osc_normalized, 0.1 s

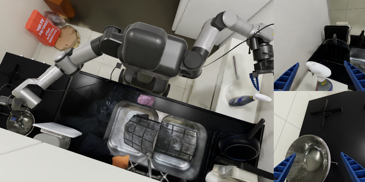R 521 -705 129, 44 -60 -67, -89 -19 -41, 101. L -42 655 280, 91 40 -13, 40 -92 -1, 101. Camera 316 23 1099, -15 -5 -99, -30 95 0

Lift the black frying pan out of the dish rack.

[-0.064, 0.033, -0.016, 0.096, -0.030, 0.007, -0.99, 0.000, 0.000, 0.000, 0.000, 0.000, 0.000, -1.00]
